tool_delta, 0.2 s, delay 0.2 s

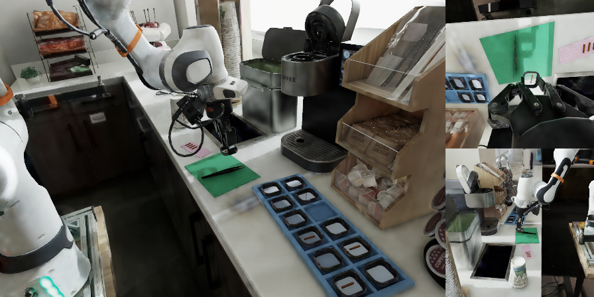R -19 410 737, 14 99 5, -33 0 95, 41. Camera 468, -4 49 87, 100 9 0

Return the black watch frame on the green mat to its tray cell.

R483441500500503501460
